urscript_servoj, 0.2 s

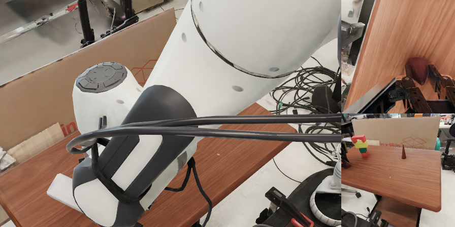R joints 24 23 -6 -132 4 155 80, 500 159 24, 0 0 -100, 91 42 0, 30. Camera 116 355 730, 54 -44 -72, -63 -77 0
servoj([0.4239, 0.4017, -0.1072, -2.3066, 0.0746, 2.7099, 1.4027])
rq_move(169)

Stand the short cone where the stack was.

servoj([0.3903, 0.3096, -0.1299, -2.3394, 0.0609, 2.6491, 1.3582])
rq_move(255)
